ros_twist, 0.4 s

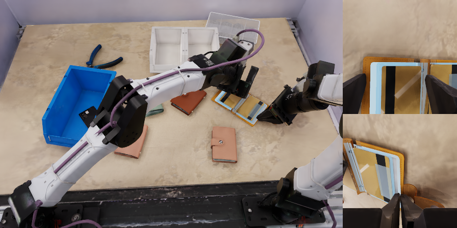R 286 -321 16, 42 30 -86, -57 -65 -51, 0. L 394 -248 27, 46 -58 -67, -62 -75 22, 79. Camera -119 -15 702, 53 -2 -85, -4 -100 0

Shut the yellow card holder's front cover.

right_twist: {linear: {x: 0.000, y: 0.000, z: 0.000}, angular: {x: 0.00, y: 0.00, z: 0.00}}
right_gripper: {position: 0.000}
left_twist: {linear: {x: 0.001, y: 0.001, z: -0.006}, angular: {x: 0.02, y: -0.01, z: 0.01}}
left_gripper: {position: 0.078}
